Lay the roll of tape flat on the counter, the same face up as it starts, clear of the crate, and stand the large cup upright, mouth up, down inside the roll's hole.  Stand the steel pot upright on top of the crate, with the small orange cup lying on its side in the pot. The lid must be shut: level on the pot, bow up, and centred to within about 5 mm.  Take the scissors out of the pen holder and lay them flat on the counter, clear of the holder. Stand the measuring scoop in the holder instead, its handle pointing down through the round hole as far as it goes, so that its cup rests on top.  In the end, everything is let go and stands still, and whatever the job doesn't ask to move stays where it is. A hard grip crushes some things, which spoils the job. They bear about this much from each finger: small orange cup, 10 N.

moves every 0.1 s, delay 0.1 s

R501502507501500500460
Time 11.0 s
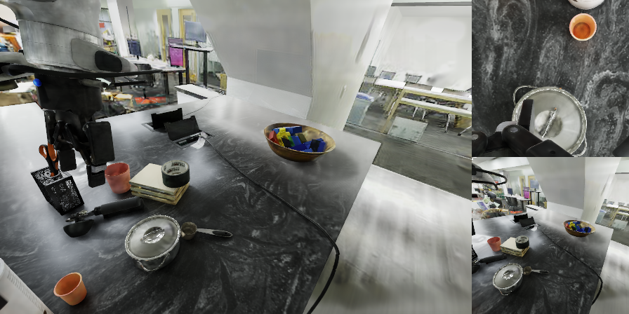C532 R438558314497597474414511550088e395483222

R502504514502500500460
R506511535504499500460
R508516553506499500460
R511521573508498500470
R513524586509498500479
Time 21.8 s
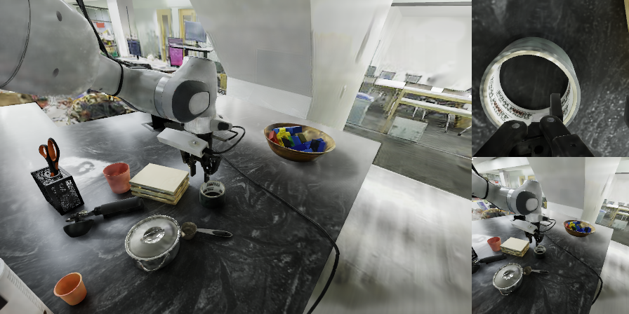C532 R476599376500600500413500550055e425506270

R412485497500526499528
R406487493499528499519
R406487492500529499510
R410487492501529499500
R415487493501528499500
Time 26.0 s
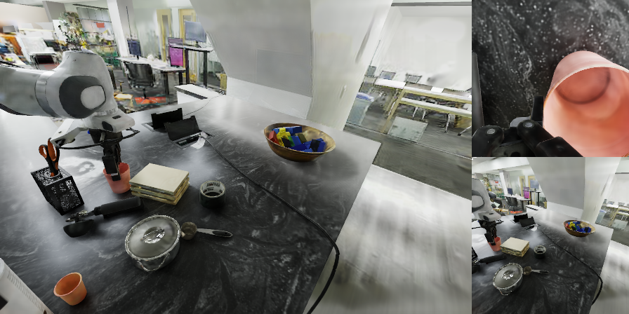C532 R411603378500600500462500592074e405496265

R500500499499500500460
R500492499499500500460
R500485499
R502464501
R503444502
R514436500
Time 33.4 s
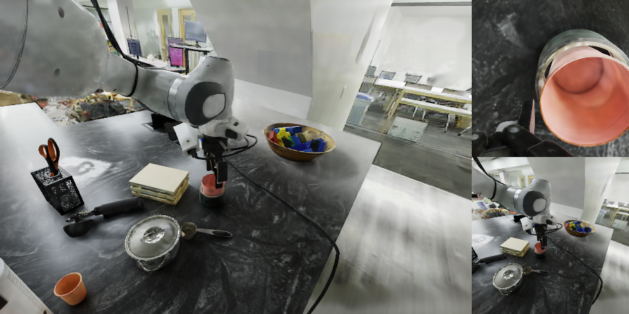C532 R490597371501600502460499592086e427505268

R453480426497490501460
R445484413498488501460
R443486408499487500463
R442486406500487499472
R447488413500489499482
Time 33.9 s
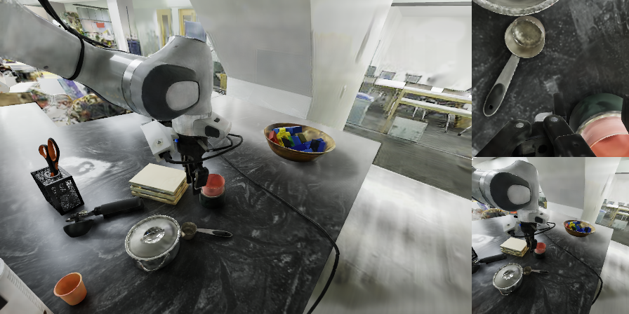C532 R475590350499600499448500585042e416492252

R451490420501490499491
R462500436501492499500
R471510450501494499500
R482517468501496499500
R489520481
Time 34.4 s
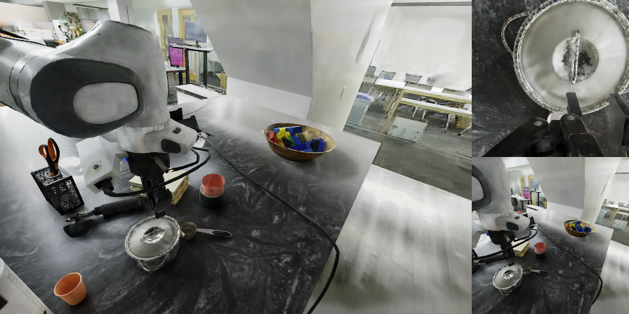C532 R461589327500600499438501579028e403483231

R495515490
R498510494
R499504496
R500501497
R500500498
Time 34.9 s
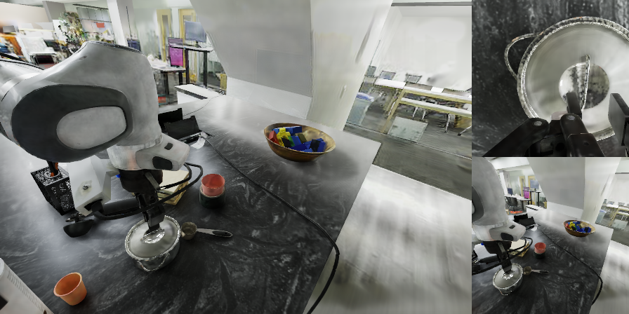C532 R459594324500600499437501578028e402483229

R500499498
R500499498
R500499498
R500499498
R500499498
R500499498
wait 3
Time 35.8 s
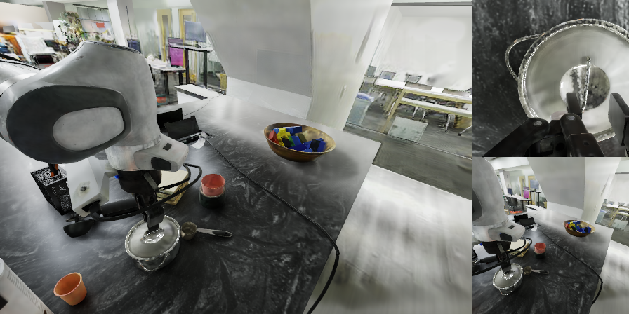C532 R459594324500600500437500578028e402483228

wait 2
R501504500500503500500
R501508499500506500500
R501516499500508500500
R500523500500509500500
R500524501500507500500
R500523503500505500500
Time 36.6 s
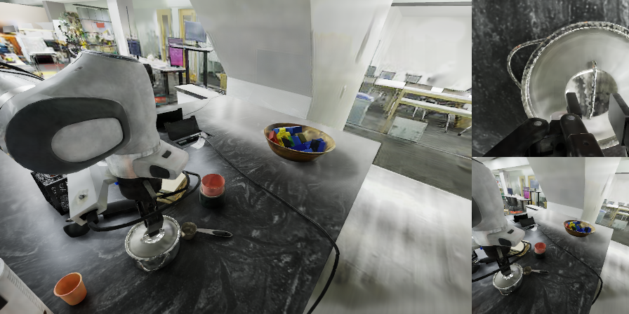C532 R459597322501600500441500580028e402483228

R500517503499504501500
R500512504499503501500
R501507504499503501500
R501505505500503500500
R501504505500503500472
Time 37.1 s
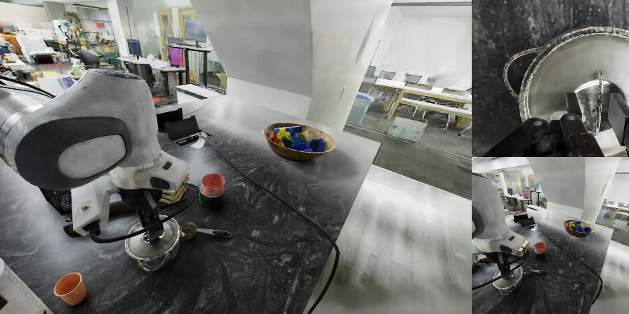C532 R459602322500600500442500581028e403483230

R500503504500503500472
R500504504499503501476
R500503503499502501485
R500503504499502500495
R500502503
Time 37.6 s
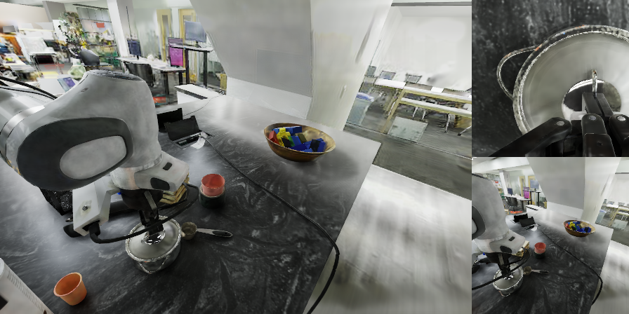C532 R459602322500600500443500582003e403483231

R499495503
R499488502
R500481501
R500474499
R510478490
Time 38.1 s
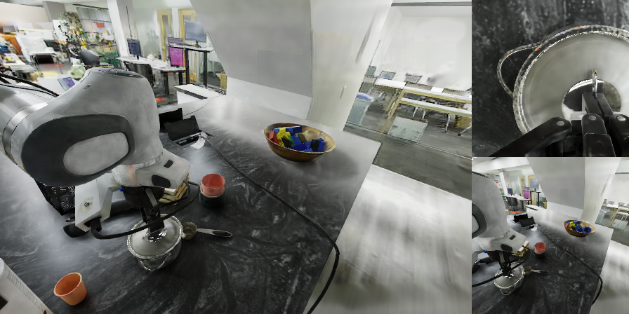C532 R460601324501600501444500583003e404483231

R520483481
R540491466
R556495455
R567498449498497501497
R570500448498496501497
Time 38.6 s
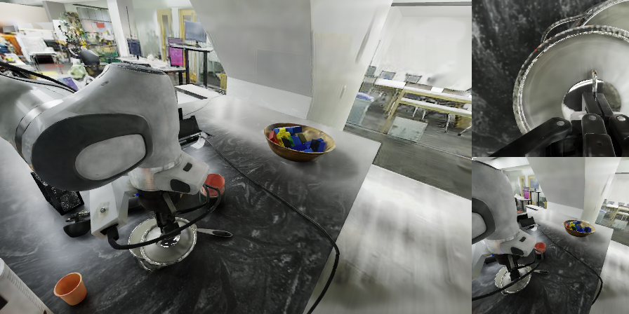C532 R472599317500600501447499585003e405484230

R563502455498496500497
R556503463498496500497
R541512474499496500497
R530522483499496500497
R518529492500496499497
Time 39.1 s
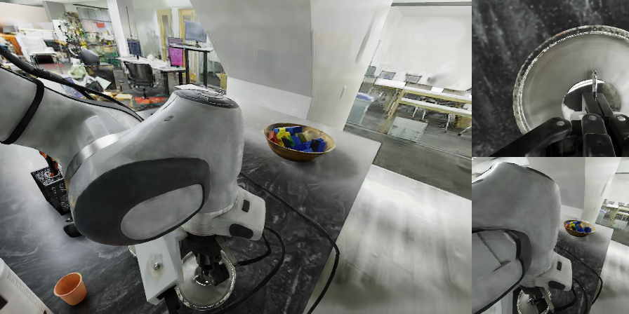C532 R493603301499600500447500585003e411485232

R510532497500496499497
R505527499500496500497
R502521499501497500497
R501511499502497500497
R500504499502497500497
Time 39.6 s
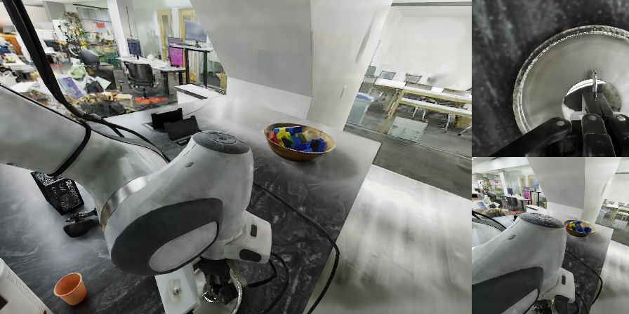C532 R496615300500600498446501584003e417487238

R499499499502497500497
R499499498502497500497
R499499498502498500497
R499499498502498500497
R499499498502498500497
R499499498502498500497
R499499498
R499499498
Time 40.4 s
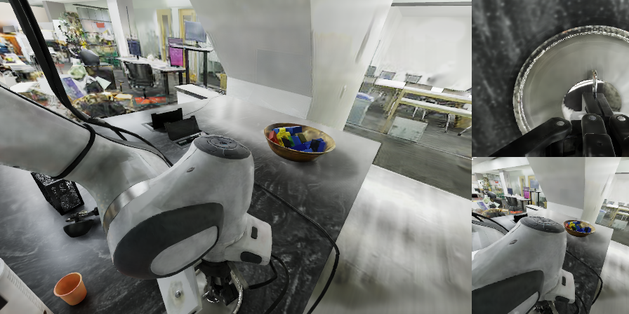C532 R497615300500600499445501583004e418487238

R498499497
R498499497
R498499497
R498499497
R498499498
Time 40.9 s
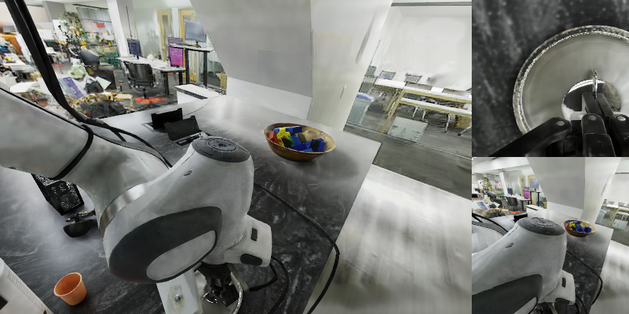C532 R497615300500600500444500583003e417487238

hold
hold
hold
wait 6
R500499501500500500519
R500498501500500500519
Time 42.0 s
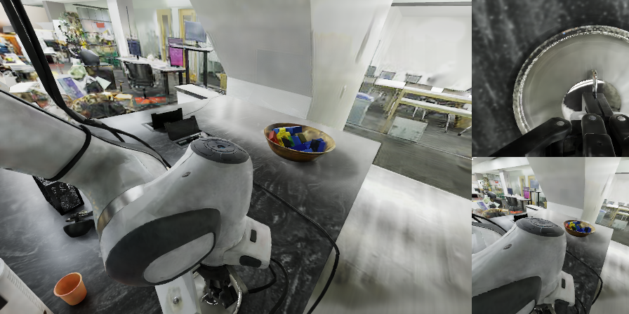C532 R496615299500600500444500583004e417487237

R500498501500500500517
R500498501500500500507
R500491501
R500484501
R495471502499493500500
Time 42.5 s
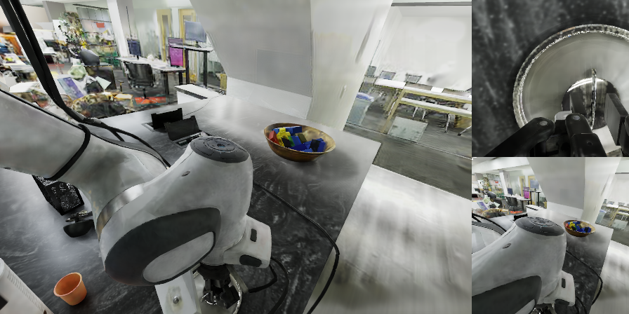C532 R496614299500600501444500583022e416486237

R491459503499487500500
R478460509499477500513
R466466514499470500513
R450475519499462499510
R439483521499458499500
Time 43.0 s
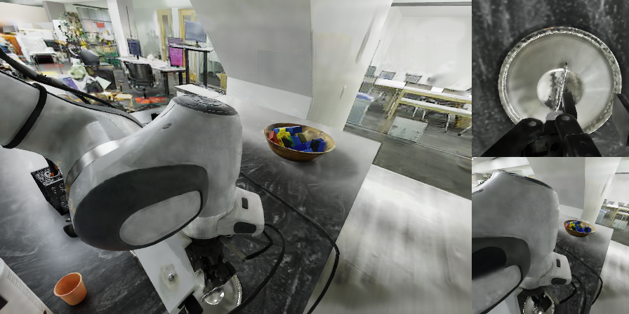C532 R490602303499600501427499568034e410484231

R432487521499455499500
R431488520499454499500
R434487518499455499500
R438487517499456499500
R446488515499461499500
